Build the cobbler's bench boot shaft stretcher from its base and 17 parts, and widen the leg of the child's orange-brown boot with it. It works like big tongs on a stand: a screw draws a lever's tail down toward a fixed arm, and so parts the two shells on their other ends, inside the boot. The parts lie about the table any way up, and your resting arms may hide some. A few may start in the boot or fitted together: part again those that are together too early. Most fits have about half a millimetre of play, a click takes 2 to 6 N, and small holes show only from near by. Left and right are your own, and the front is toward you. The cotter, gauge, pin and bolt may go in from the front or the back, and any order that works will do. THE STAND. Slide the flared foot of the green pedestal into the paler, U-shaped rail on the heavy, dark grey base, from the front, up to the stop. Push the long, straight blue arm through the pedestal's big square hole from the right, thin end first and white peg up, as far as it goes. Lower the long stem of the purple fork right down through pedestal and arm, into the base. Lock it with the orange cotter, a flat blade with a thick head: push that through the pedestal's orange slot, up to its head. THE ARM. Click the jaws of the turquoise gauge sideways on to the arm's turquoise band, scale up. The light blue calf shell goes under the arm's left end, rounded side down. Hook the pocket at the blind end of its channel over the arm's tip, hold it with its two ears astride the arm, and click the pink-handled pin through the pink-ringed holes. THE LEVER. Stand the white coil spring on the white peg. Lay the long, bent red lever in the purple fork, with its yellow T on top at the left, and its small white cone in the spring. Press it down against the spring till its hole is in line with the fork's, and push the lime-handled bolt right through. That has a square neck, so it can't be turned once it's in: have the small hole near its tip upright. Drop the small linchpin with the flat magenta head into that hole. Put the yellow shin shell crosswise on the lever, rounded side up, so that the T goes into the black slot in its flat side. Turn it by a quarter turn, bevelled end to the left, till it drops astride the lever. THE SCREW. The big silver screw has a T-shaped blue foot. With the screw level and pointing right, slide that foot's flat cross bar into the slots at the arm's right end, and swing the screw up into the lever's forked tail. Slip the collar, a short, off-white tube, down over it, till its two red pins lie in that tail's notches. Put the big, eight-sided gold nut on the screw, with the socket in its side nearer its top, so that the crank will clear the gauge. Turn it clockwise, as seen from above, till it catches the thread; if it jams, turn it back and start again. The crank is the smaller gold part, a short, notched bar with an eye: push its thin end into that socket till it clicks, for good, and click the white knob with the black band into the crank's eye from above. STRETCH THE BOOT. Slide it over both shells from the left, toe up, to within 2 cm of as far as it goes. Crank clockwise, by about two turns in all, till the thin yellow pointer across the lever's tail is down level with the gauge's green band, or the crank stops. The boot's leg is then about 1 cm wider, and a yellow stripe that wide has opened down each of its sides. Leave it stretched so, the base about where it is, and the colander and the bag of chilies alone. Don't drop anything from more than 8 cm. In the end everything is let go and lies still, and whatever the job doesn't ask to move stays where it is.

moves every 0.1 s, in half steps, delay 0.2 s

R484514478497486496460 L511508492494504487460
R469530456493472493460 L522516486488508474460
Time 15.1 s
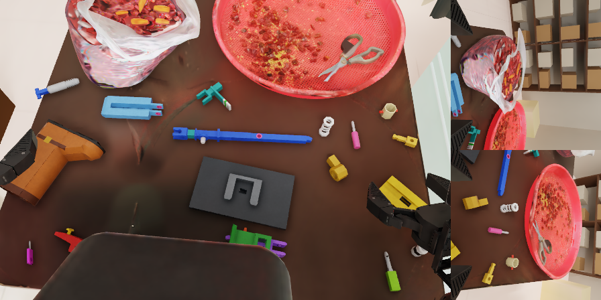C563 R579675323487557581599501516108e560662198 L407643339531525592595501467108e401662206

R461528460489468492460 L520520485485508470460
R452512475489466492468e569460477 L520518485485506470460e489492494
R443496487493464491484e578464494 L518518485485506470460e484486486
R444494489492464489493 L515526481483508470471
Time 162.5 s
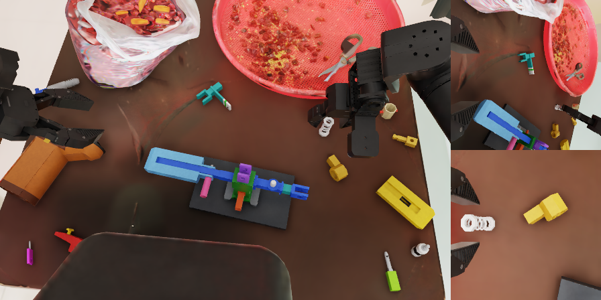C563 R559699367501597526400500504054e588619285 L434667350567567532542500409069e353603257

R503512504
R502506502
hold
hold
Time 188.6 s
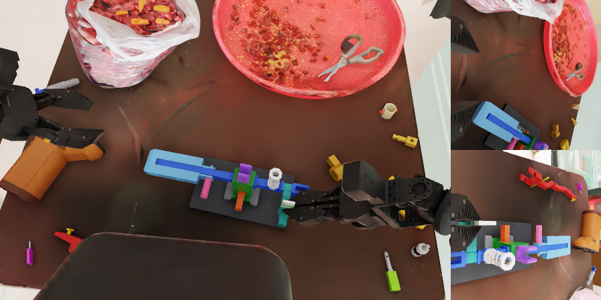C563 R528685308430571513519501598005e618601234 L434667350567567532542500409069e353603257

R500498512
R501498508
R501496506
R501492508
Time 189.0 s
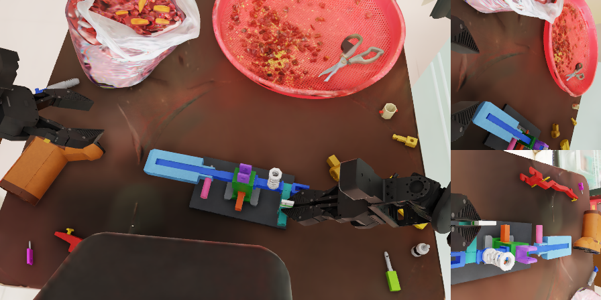C563 R528685309431571513519501598005e618601235 L434667350567567532542500409069e353603257

R503492508
R503492508
R503496508
R503498508
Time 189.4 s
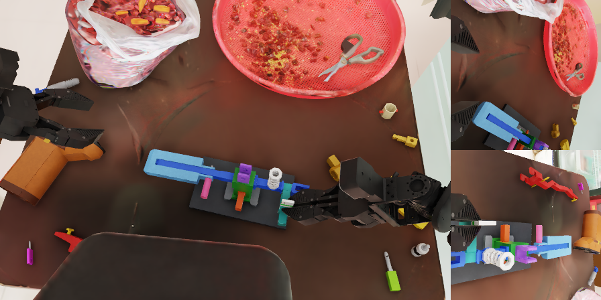C563 R528685309431571512519501598005e618601235 L434667350567567532542500409069e353603257

R504498510
R502498510
R502496510504502499496
R502494510
R504494510
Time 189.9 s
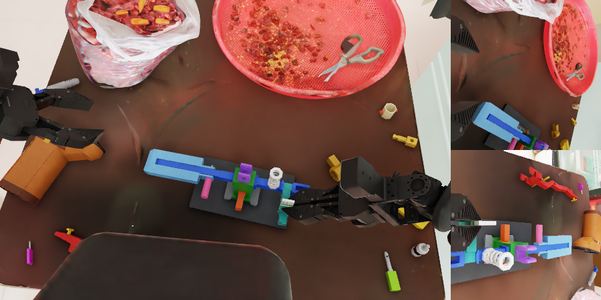C563 R528685309431571512519501598005e618601235 L434667350567567532542500409069e353603257

R506496509
R506496513
R507496517
R507496521
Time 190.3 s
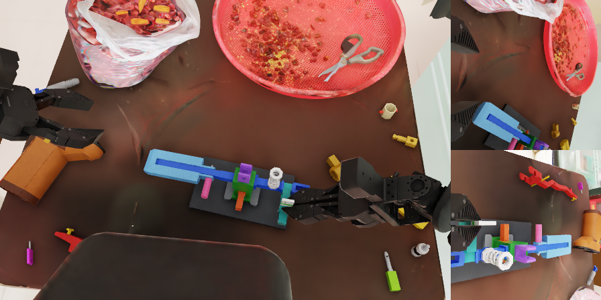C563 R528684309431571513519501598005e618601235 L434667350567567532542500409069e353603257

R506496525
R500500500500500500496
hold
hold
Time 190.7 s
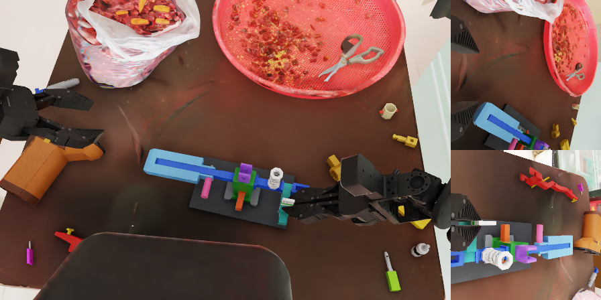C563 R528685309431571511518502598005e618602235 L434667350567567532542500409069e353603257

hold
hold
R500498498
R499498494502502502496
R498498490
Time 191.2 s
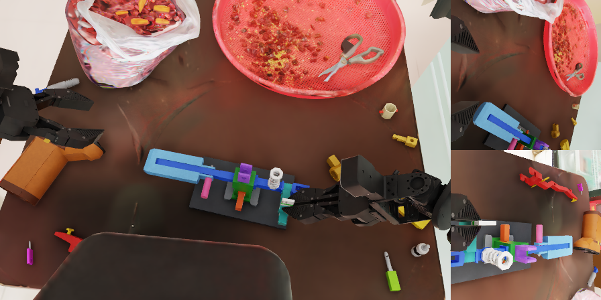C563 R528685309431571512518502598005e618601235 L434667350567567532542500409069e353603257

R501500492
hold
hold
hold
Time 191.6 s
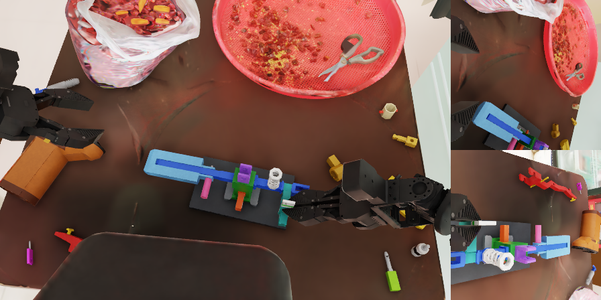C563 R528684308430570513519501598005e618600234 L434667350567567532542500409069e353603257

R497500494502500498496
R497498492
R498498498
R501498506
R501498508
R501498506
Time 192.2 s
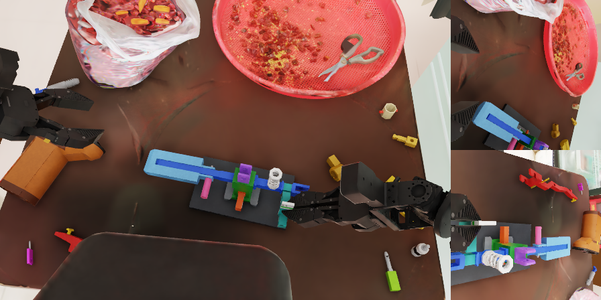C563 R528684308431571514519500598005e618600233 L434667350567567532542500409069e353603257

R501500504
R501500504
R499502504
R496502503
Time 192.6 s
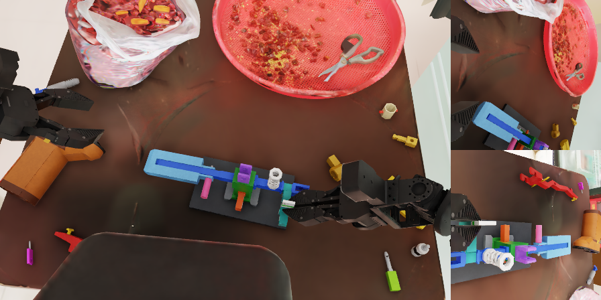C563 R528684308431571514519500598005e618600234 L434667350567567532542500409069e353603257

R496498503
R498496502
R499496504
R500496502
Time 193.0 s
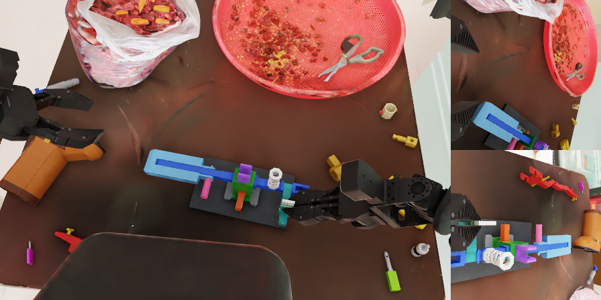C563 R528684309431571514519500598005e618601234 L434667350567567532542500409069e353603257

R500498502
R503500504502500498496
R501500504
R499498504
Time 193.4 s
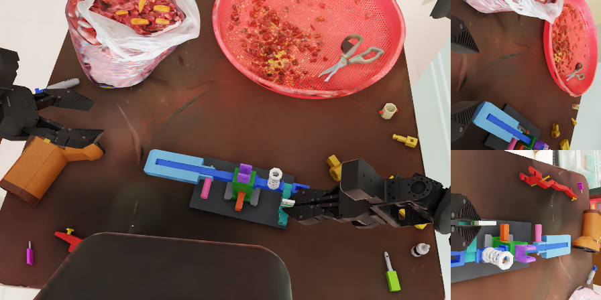C563 R528684309431571514519500598005e618600234 L434667350567567532542500409069e353603257

R499498508
R500498512
R502498512
R502498512
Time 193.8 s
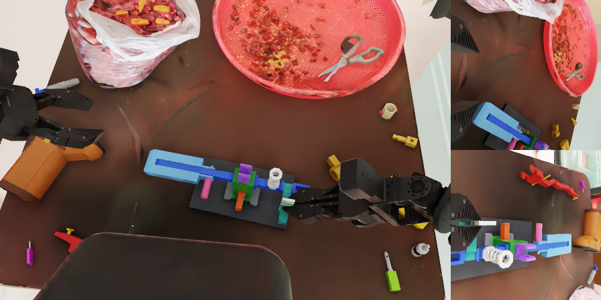C563 R528684310432572514519499598005e618601234 L434667350567567532542500409069e353603257

R502498516
R503498520
R500500500500500500496
hold
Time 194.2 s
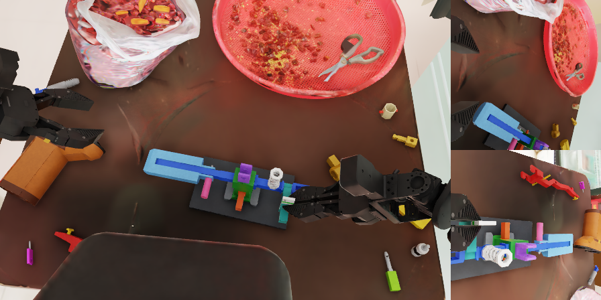C563 R528684310431572513518500598005e618601235 L434667350567567532542500409069e353603257

hold
hold
hold
R500500498500500502496
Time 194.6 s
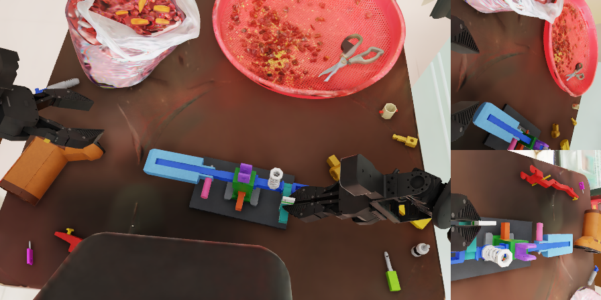C563 R528684310431572513518500598005e618601235 L434667350567567532542500409069e353603257

R499500492501500504496
R499502492
R499502494
R499502496
R499502496
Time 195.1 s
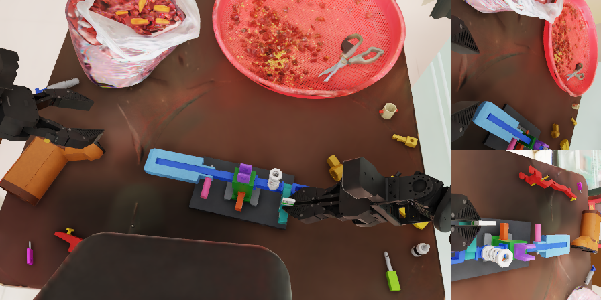C563 R528684310430570514519500598005e618601234 L434667350567567532542500409069e353603257

R499502496
R499502496
R499502496
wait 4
R497500494500502502496
R494500491502506502496
R498502498
R499502506
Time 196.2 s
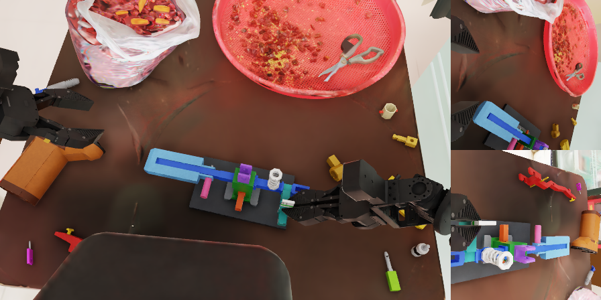C563 R528685309430570514520500598005e618601234 L434667350567567532542500409069e353603257

R502500510
R501498508
R501496508
R501494508
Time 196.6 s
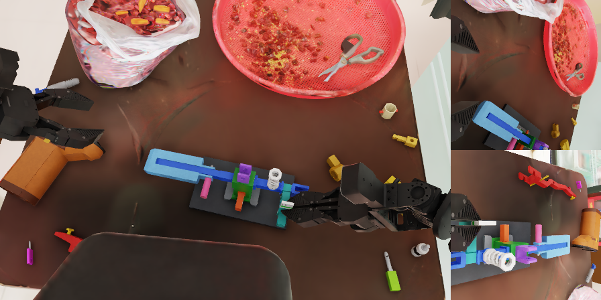C563 R527685308430570515521500598005e618600234 L434667350567567532542500409069e353603257

R503494508
R503494508
R503498508
R503500508
R503500508
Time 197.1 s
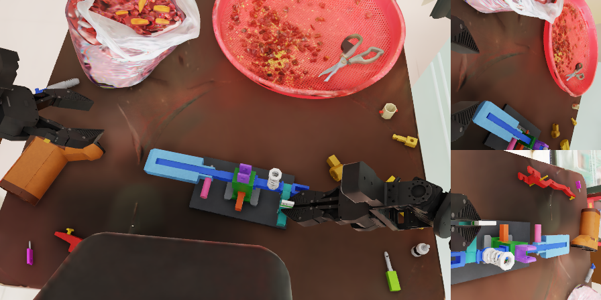C563 R527685309430570515521500598005e618600234 L434667350567567532542500409069e353603257

R499500508
R499498508
R501496508
R504496510
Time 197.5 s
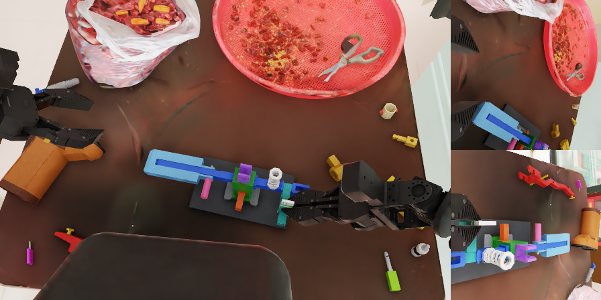C563 R527685309430570515521500598005e618601234 L434667350567567532542500409069e353603257

R506496509
R504496514
R504496515
R505496521
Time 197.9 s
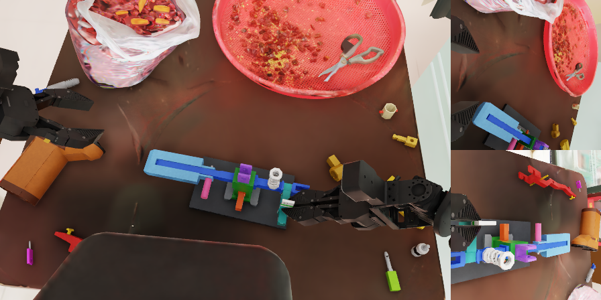C563 R528685309430570514521500598005e618601234 L434667350567567532542500409069e353603257

R506496525
R509494529
R509494531506502497496
R500500500500500500496
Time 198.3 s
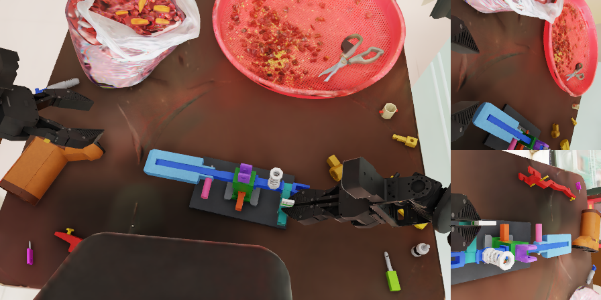C563 R528685309429570512520502598005e618602235 L434667350567567532542500409069e353603257

hold
R501500504
R501500506
R501498506
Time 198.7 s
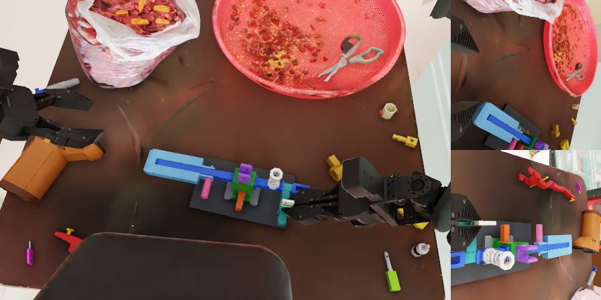C563 R528686309429570512519503598005e618602235 L434667350567567532542500409069e353603257

R502494498504500497496
R500490490506500497496
R501492492
hold
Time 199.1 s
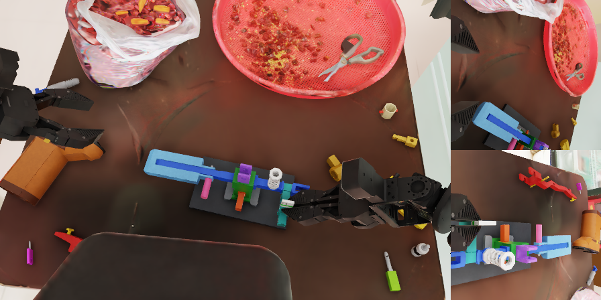C563 R528685309430570513519501598005e618601235 L434667350567567532542500409069e353603257

hold
hold
R498498500502500498496
R496496501
R499494504
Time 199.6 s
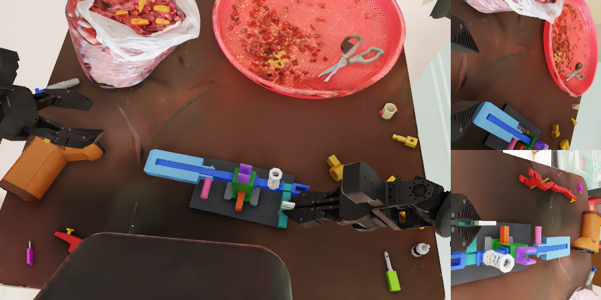C563 R528684308430571514519500598005e618600233 L434667350567567532542500409069e353603257

R502496510
R501498508
R501498506
R501500504
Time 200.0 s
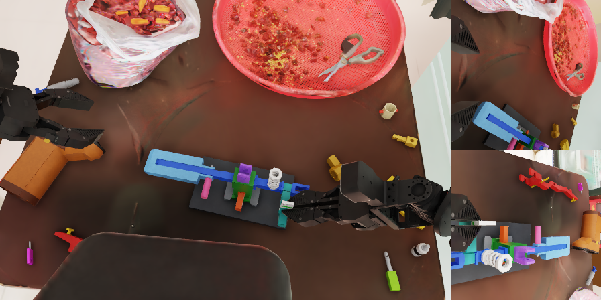C563 R527684308431571514519500598005e618600234 L434667350567567532542500409069e353603257

R503502504
R501502504500502498496
R499502504
R495498505
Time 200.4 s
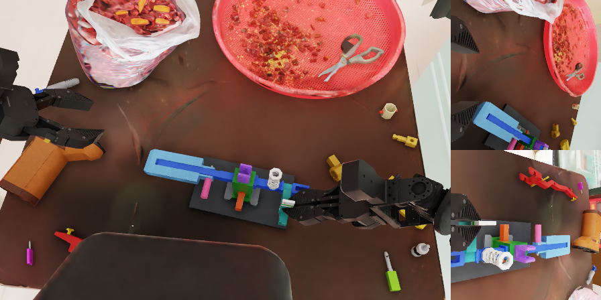C563 R528684309431571514520500598005e618600234 L434667350567567532542500409069e353603257

R497496505
R499494504
R501494504
R502498502
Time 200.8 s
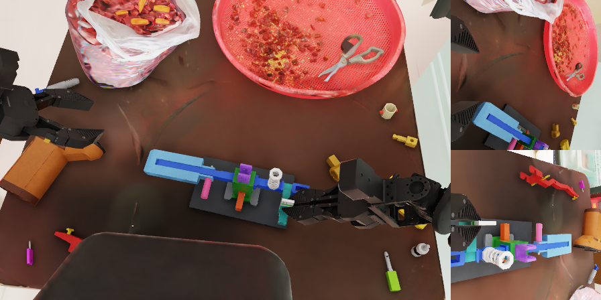C563 R528684309432572514520500598005e618601234 L434667350567567532542500409069e353603257

hold
R503502504
R501502504
R501500506
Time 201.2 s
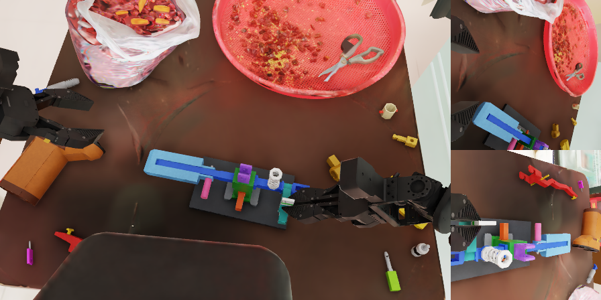C563 R528684309432571514520500598005e618600234 L434667350567567532542500409069e353603257

R501500508
R502500512
R502498514
R503498518
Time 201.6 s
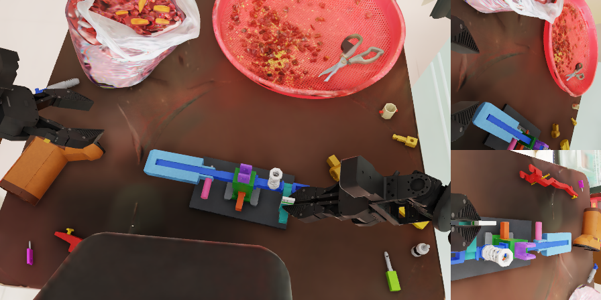C563 R528684310431572514520500598005e618601235 L434667350567567532542500409069e353603257

R503496522
R500500500500500500496
hold
hold
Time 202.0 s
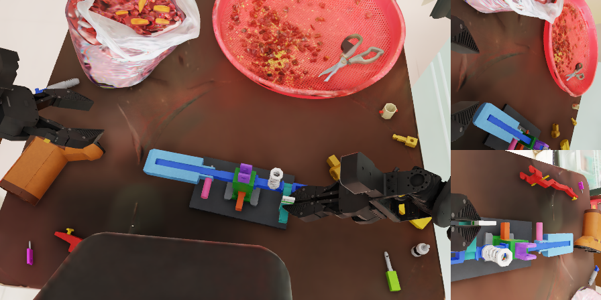C563 R528684310431572512519502598005e618602235 L434667350567567532542500409069e353603257

hold
hold
R500500498500500502496
R499502492503500504496
R499502492
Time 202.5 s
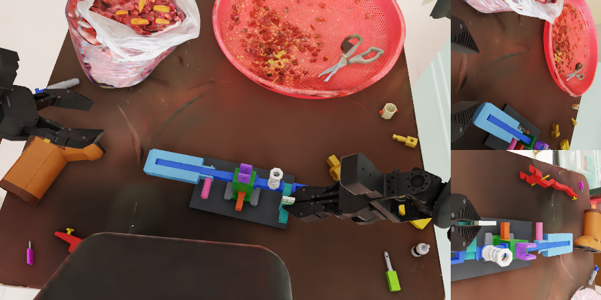C563 R528684310431571512519501598005e618601235 L434667350567567532542500409069e353603257

R499502492
R499502496
R499502496
hold
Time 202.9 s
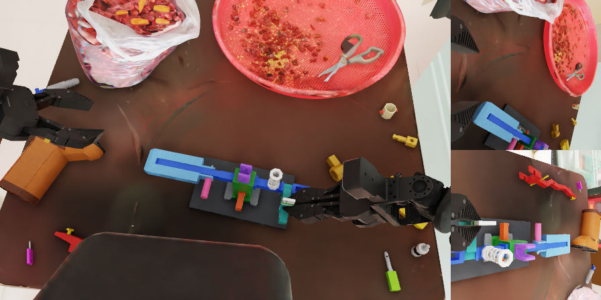C563 R528684309430570514519500598005e618601234 L434667350567567532542500409069e353603257

hold
R497500494
R496500490502502500496
R497502496
R498502502
R501502508
R501500506
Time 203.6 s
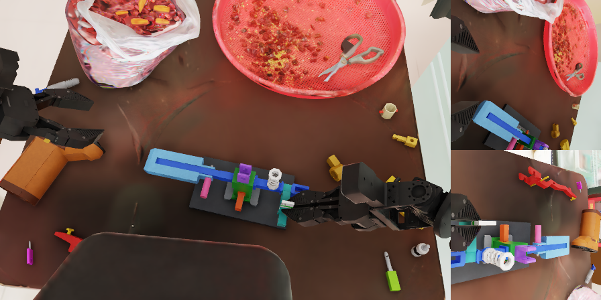C563 R527685308430570515520499598005e618600233 L434667350567567532542500409069e353603257

R501496506
R501494506
R503494506
R503494506
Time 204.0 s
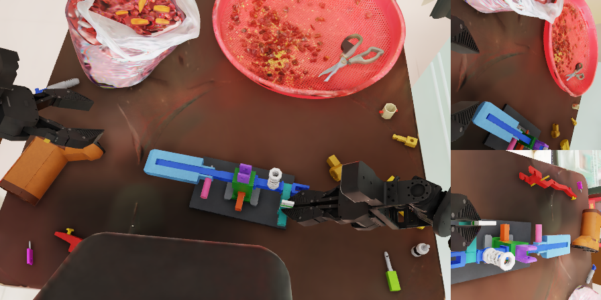C563 R528685309430570514520500598005e618601234 L434667350567567532542500409069e353603257

R503496508
R503500508
R501500508
R499498508
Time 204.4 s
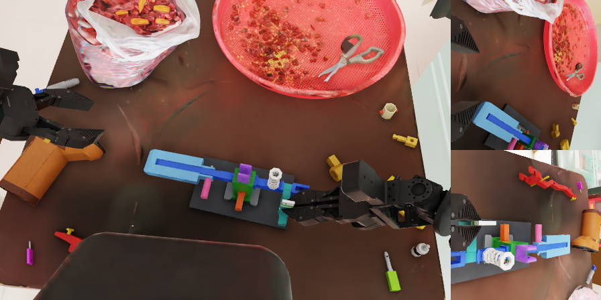C563 R528685309430570514520500598005e618601234 L434667350567567532542500409069e353603257

R499496508
R501494508
R503494508
R504496510
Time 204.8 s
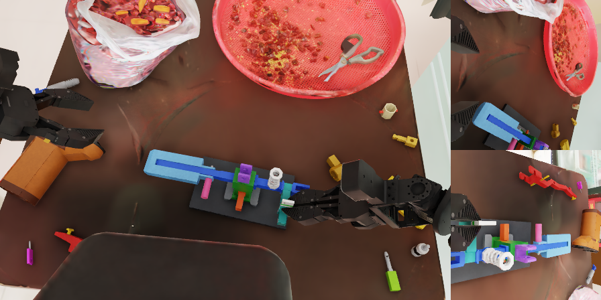C563 R528685309430570514520500598005e618601234 L434667350567567532542500409069e353603257

R504496514
R505496517
R505496521
R508494525
